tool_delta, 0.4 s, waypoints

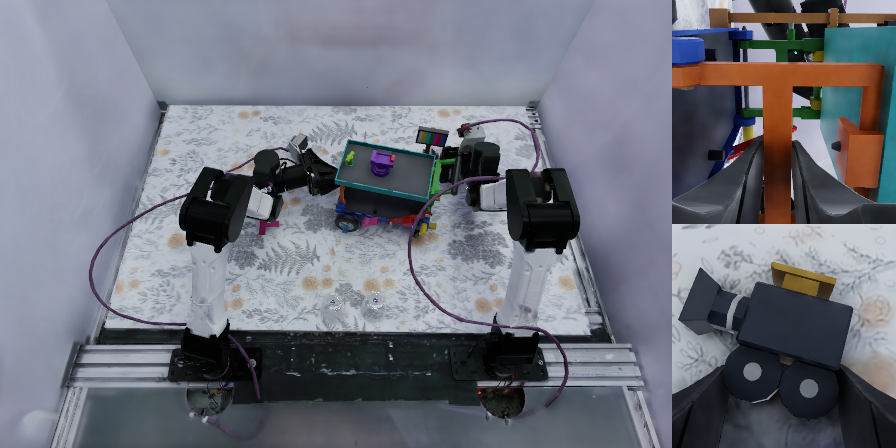R 312 918 725, -16 42 89, 99 1 17, 58. L 11 819 613, 95 0 32, 0 -100 0, 14. Camera 937, -1 86 50, 100 1 0

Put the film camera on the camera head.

R525520470501487507459 L500500500500500500486
